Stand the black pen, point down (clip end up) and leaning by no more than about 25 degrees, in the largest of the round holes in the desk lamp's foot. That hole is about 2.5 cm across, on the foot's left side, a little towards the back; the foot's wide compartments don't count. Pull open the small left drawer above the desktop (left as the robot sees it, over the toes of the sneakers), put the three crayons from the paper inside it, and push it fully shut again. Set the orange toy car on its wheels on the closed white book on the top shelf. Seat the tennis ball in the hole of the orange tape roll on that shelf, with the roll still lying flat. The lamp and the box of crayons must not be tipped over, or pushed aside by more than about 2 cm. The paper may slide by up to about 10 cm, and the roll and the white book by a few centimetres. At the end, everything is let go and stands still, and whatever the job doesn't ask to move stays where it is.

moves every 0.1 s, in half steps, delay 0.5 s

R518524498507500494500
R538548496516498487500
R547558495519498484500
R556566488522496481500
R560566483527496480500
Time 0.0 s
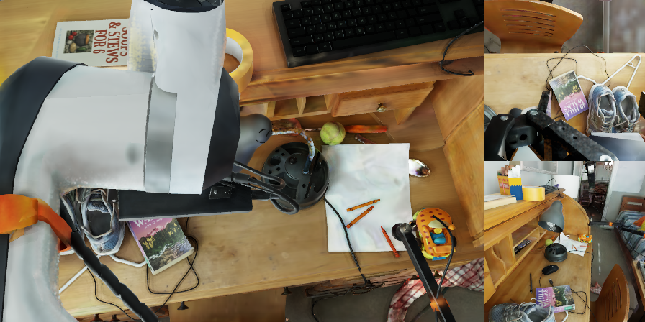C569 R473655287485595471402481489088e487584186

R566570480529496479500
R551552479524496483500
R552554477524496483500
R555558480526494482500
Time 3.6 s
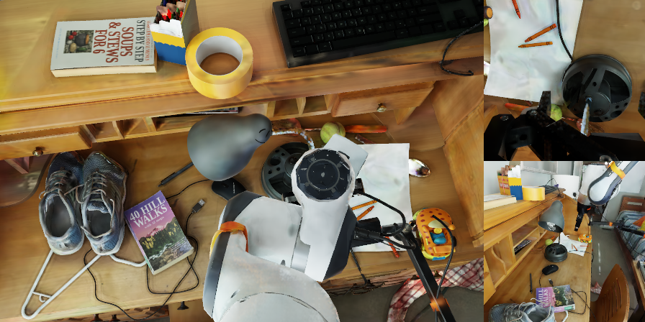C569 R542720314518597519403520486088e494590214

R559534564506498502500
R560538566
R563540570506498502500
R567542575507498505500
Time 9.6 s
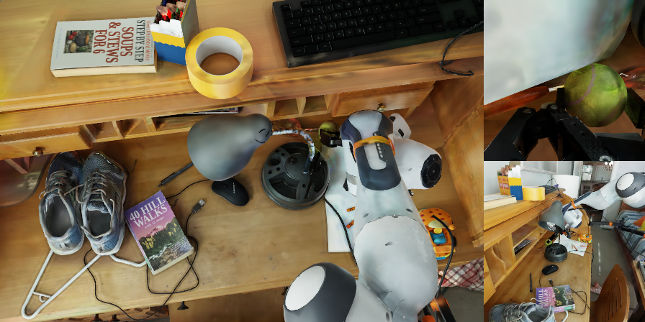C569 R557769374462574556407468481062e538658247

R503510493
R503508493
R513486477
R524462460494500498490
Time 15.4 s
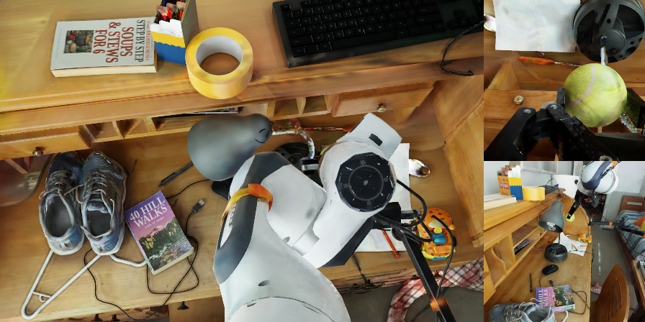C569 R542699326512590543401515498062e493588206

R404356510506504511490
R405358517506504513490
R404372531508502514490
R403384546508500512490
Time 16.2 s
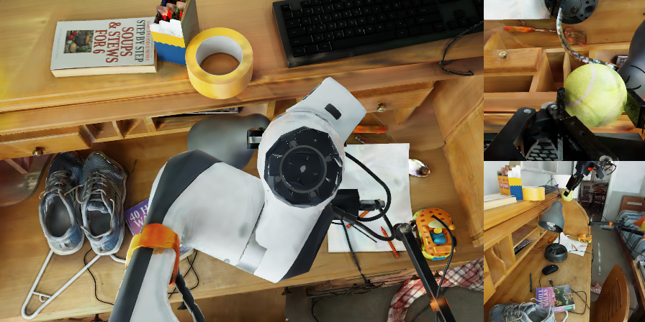C569 R518663327509587549400509502062e479584184

R450470558505498508490
R451472565505498508490
R447472570506498507490
R451488582504500506490
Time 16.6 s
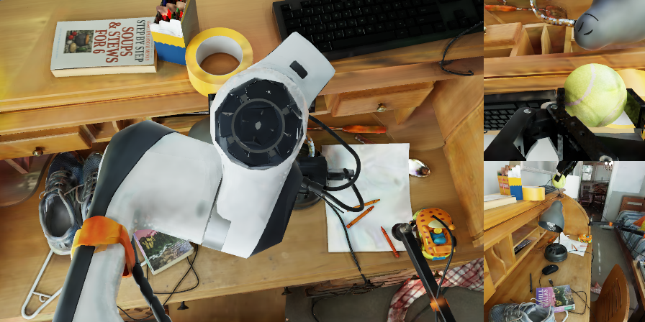C569 R505650334505585553400505502062e478585183

R459504589504500506490
R472512579502500505490
R483526571
R490532560505502504490
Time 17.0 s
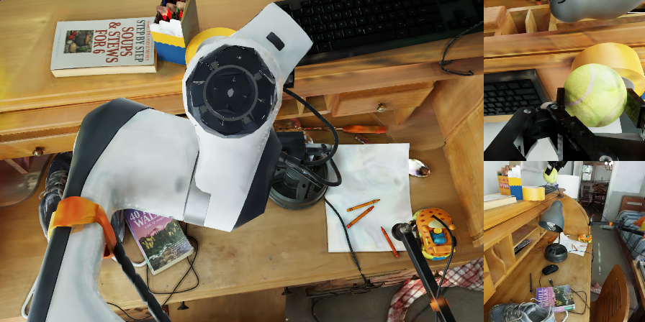C569 R498646342502584555400502500062e479585188

R492532553507502503490
R490522541507502503490
R492518531507500503490
R492514525506500500490
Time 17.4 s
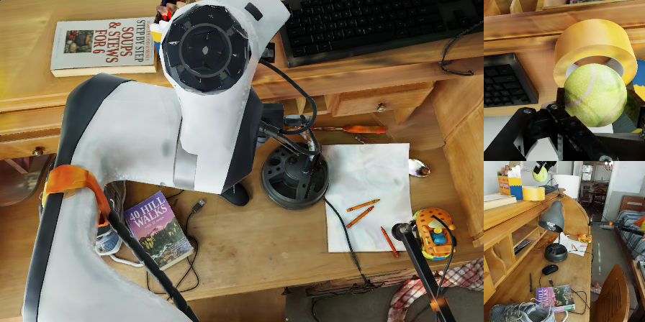C569 R493648351501584554400501500062e482585196

R493512519506502500490
R493512517506502500490
R492512516507502503490
R492512514507502503490
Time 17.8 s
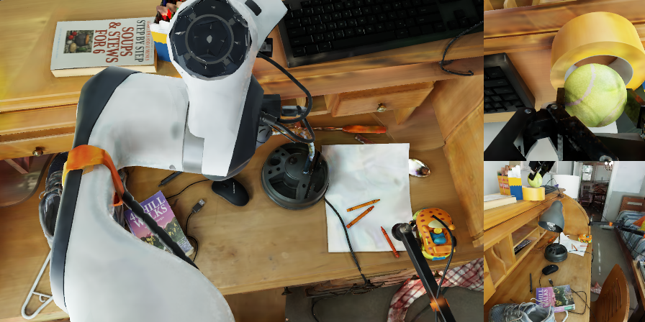C569 R492653356500584554400500500062e484586202

R494514515508502501490
R494510510506502500490
R495506509506502500490
R493502506506502500490
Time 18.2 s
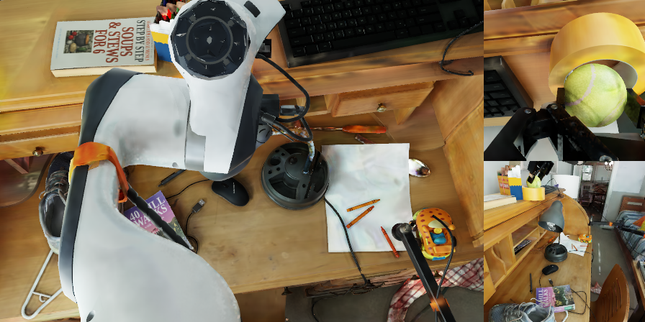C569 R492656357500585553400500500062e485586204

R496498505506502500490
R496498505506502500490
R496498505508502501490
R495500502506500502490
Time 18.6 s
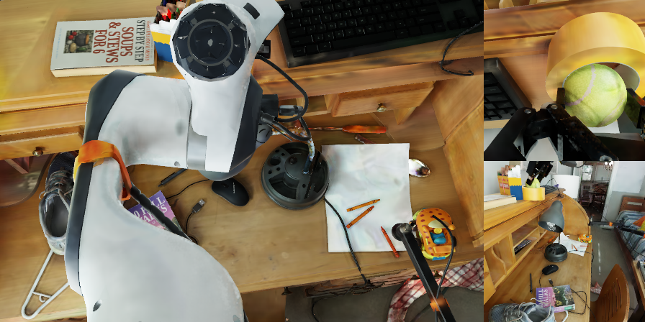C569 R492658358500585553400500500062e485587205

hold
hold
hold
R501496498
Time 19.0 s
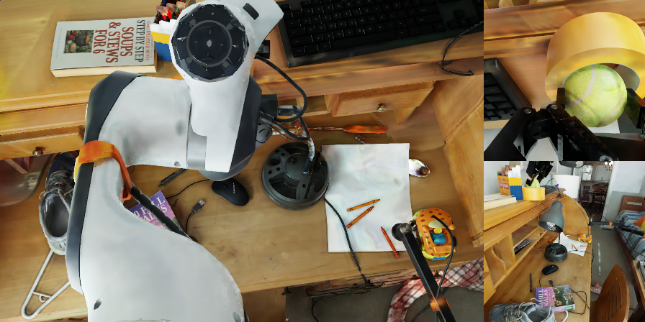C569 R492658359500584555400500500062e485587205

R501496498
R499496497
R499496497
R499496497
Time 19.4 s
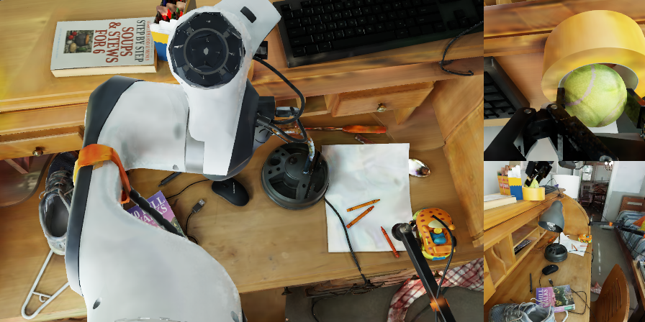C569 R491658359500583556400500500062e485587205

R501496498
R501496498
hold
hold
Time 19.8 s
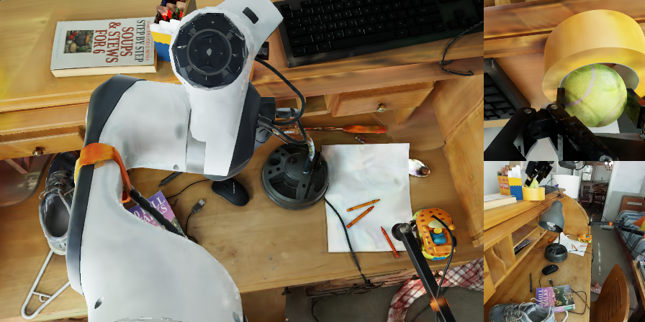C569 R491658359499583556400499501062e485587205

hold
hold
hold
hold
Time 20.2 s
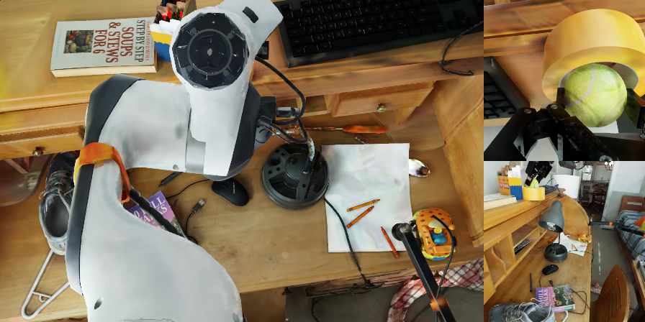C569 R491658359499583556400499500062e485587205

R501502498498500499514
R501502498498500499511
R501502498498500499511
R501502498498500499505
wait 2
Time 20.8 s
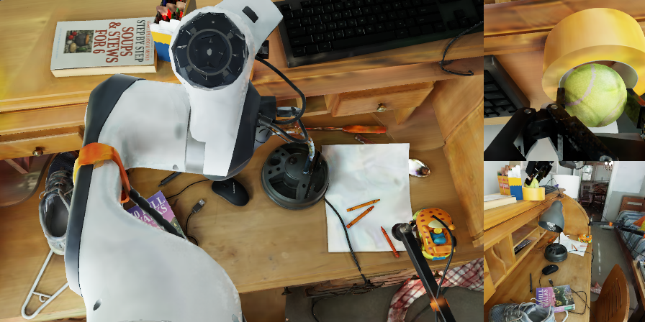C569 R491658359499583556400499500062e485587205

hold
hold
hold
hold
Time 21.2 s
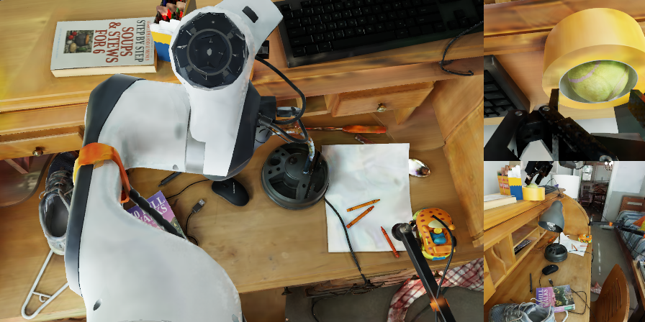C569 R491658359499583556400499500073e485587205

hold
R506468485
R510436469
R524410443
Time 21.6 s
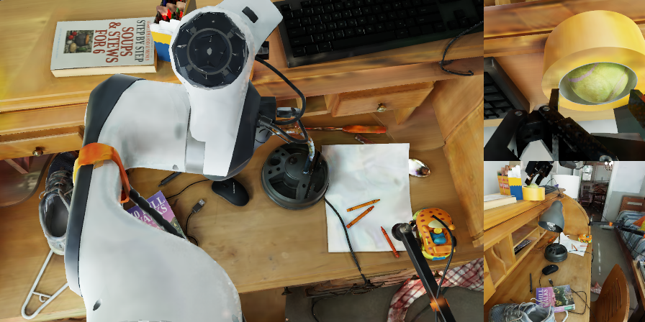C569 R491658358499583556400499500073e485587205

R534394419
R547422411500502500500
R556454410
R554488420499504497500
R559520431497504497506
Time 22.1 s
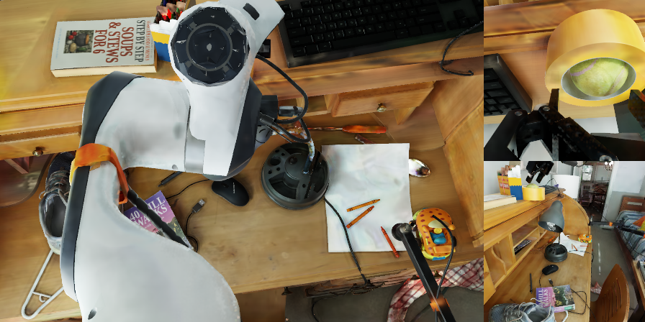C569 R494650355500583555400500500073e483586199

R562538438495504496506
R569546439495504496506
R554536454
R556534455497504497500
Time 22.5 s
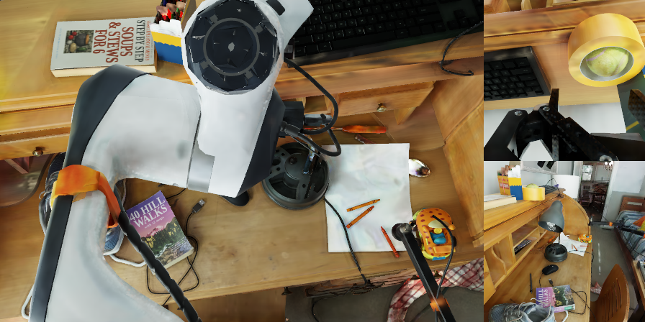C569 R501640344502583555400502501073e481584190

R557534453500504496500
R567538449498506495500
R555530459500504496500
R559530459500504494507
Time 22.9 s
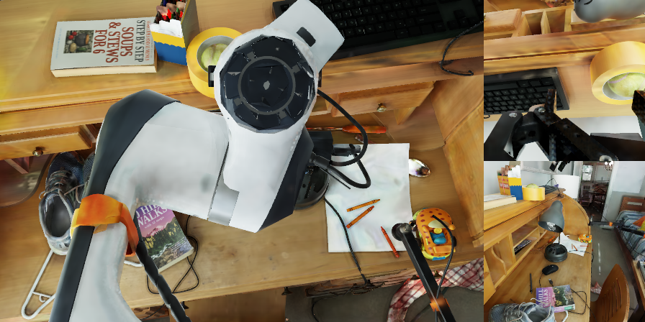C569 R510645336505585552400504503079e480584185

R562532457500504494507
R573536451499506491505
R559530463501504492500
R564530463502504490500
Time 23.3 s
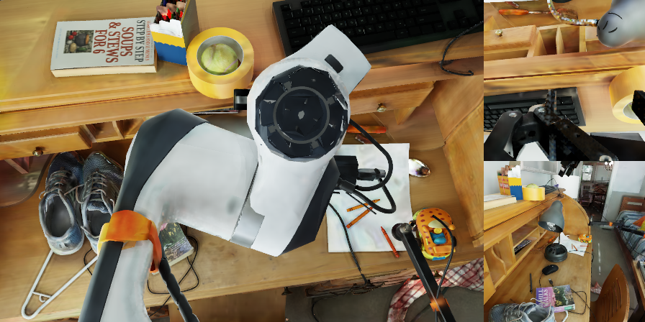C569 R519649329508587549400506505079e480584182

R568532462502504490500
R579538458500506489500
R564530467502504490500
R566534474501504492500
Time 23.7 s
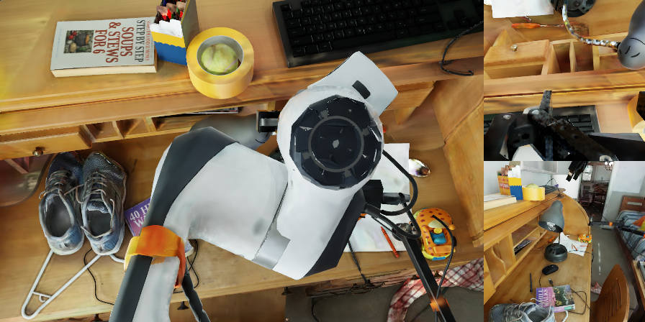C569 R527654323510588547401507507086e479584180

R569540477500502494500
R580548477498502493500
R567540487498502493500
R571546495498502493500
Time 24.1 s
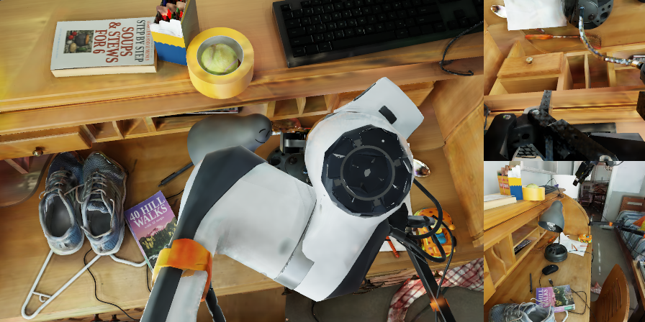C569 R536658317513589545401510509086e480585179

R575552501498502495500
R585560501498500495500
R576550504
R580552505498500495500
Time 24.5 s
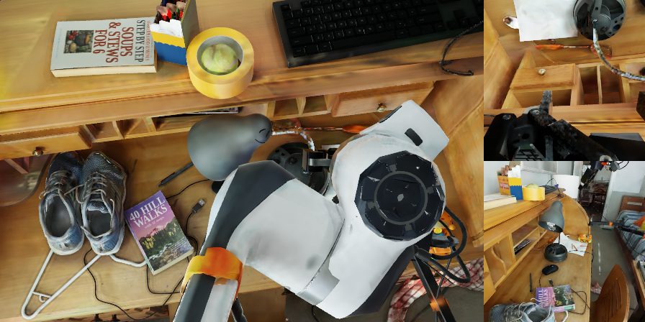C569 R545663311514590542401510510086e481584180

R581552508497502497500
R589556509
R575544512499502497500
R579548511499502497500
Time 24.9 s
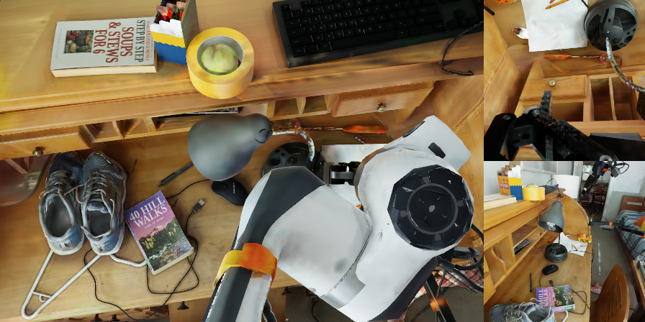C569 R553670309514591540401511510086e484584183

R581550512499502497500
R591556509499502497500
R577546513
R581550512499502497500
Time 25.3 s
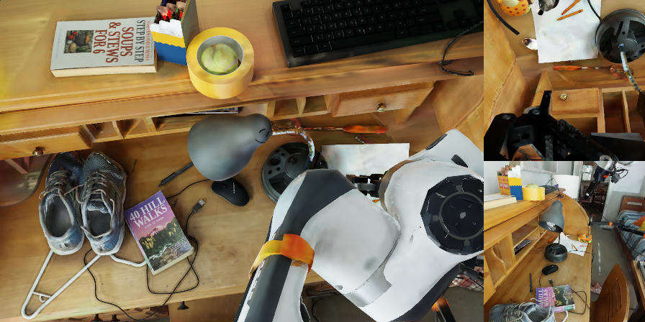C569 R563677306515592536401512510086e488584188

R583552513499502497500
R591558509498502499500
R577548511
R582552510499502497500
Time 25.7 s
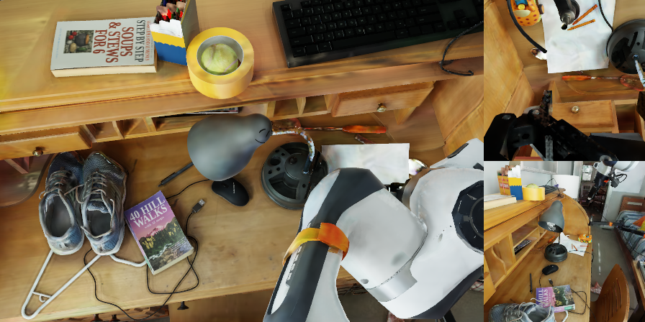C569 R572684304514593533401512510086e492585194

R584554509497502497500
R591560508497502497500
R578550509
R578558509498500499500
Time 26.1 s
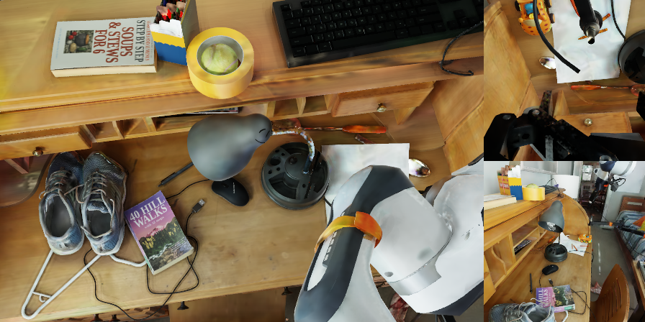C569 R581690303514594530401511510086e497587200

R581562508498500499500
R586570505497498501500
R583584507497496503500
R574596507498494506500
